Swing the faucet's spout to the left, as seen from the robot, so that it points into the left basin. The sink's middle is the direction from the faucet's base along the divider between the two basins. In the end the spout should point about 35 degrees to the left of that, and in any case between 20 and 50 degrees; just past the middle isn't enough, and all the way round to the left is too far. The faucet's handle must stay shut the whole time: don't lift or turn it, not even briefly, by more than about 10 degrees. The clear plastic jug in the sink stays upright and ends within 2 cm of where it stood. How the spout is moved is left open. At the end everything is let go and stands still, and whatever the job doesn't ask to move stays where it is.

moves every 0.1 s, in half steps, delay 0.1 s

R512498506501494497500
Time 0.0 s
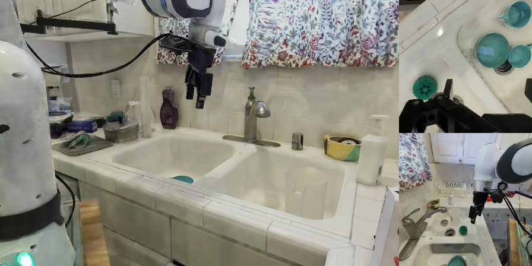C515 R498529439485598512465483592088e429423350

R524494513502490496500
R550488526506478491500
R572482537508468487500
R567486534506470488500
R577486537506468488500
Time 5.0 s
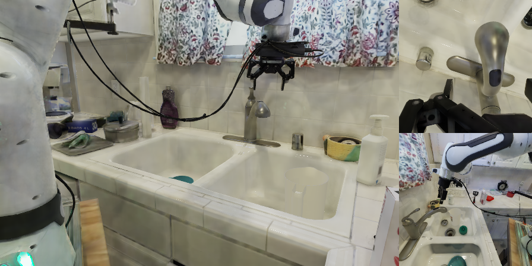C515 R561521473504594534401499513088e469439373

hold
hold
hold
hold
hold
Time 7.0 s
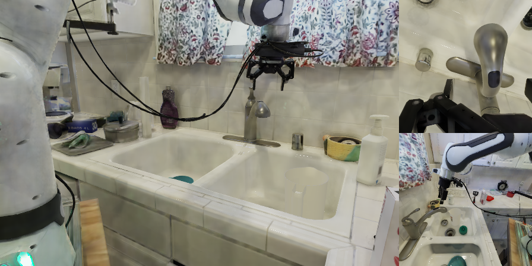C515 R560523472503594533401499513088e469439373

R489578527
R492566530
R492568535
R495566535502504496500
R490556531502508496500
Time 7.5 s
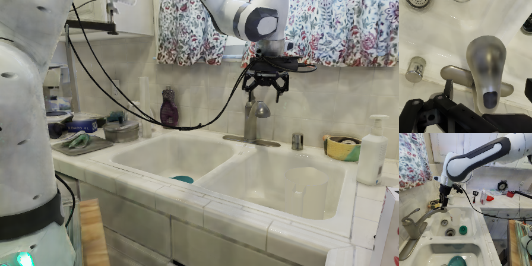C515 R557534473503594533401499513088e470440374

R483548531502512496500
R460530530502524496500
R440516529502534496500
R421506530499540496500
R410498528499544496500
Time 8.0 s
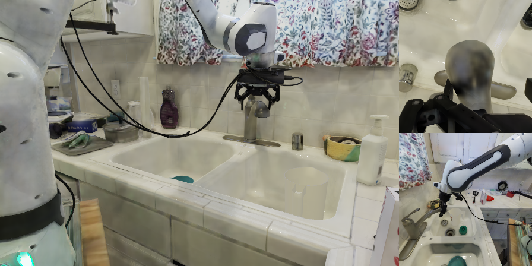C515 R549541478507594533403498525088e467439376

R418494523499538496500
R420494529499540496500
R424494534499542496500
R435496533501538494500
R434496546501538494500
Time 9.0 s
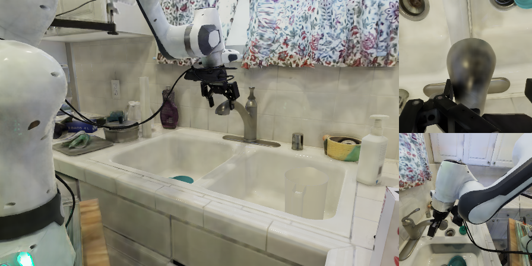C515 R522540492521594525425499566088e453435381

R462500582499538496500
R467502593499540496500
R478506588499536496500
R483508592499534496500
R489508593499532496500
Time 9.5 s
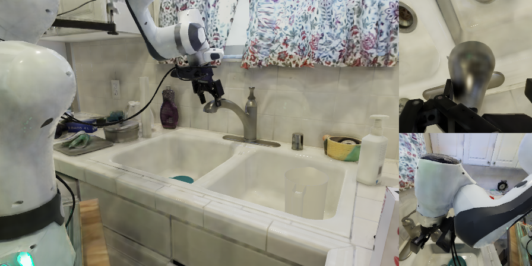C515 R513539502526595520441499581088e450438387

R498508582498528494500
R501508572498522494500
R506496547500514493500
R508484526500510493500
R501450509500506493500
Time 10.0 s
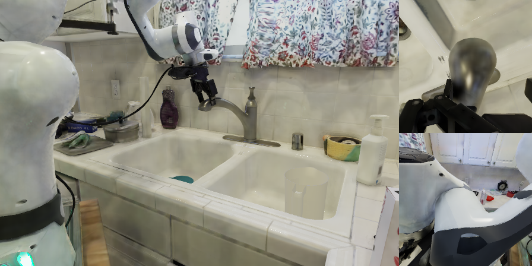C515 R512538510528595517450499587088e449441392

R489420498498506494500
R477392494498504494500
R467376494499504496500
R466392497
R468412500
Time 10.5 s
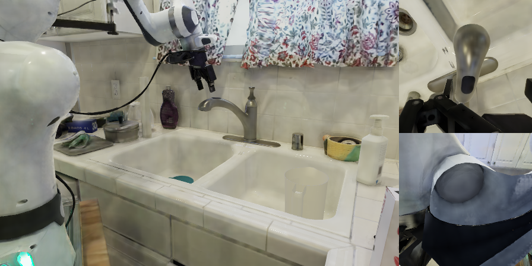C515 R509521508529594517451499587088e447437388

R477452506
R485480510
R492498513
R493504515
R493504515
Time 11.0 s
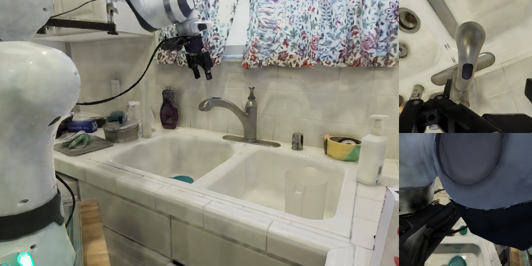C515 R507515506529594517451500587088e445435385

R494504516
R496504515
R499502516
R504502512
R506500508
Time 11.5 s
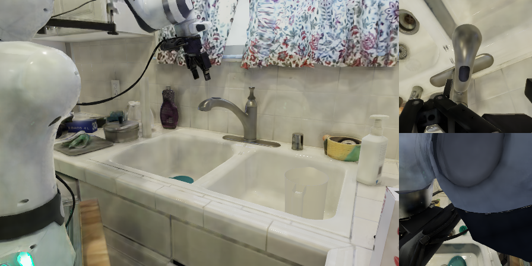C515 R506515508530594516452500588088e445435386

R505500504
hold
hold
hold
hold
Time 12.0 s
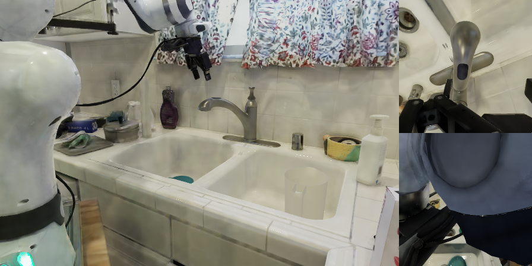C515 R506515509530594516452500588088e445436387

hold
hold
hold
hold
hold
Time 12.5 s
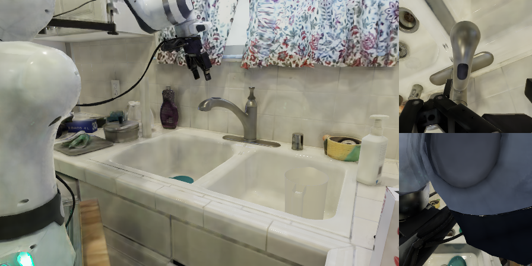C515 R506515509530594516452500588088e445436387

hold
hold
hold
hold
hold
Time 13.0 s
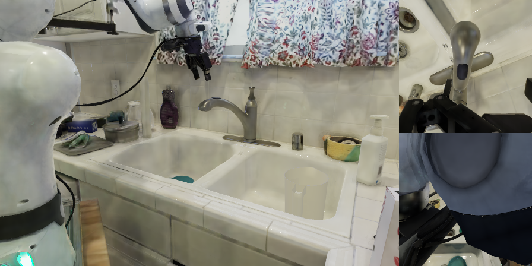C515 R506515509530594516452500588088e445436387

hold
hold
hold
hold
hold
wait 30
done
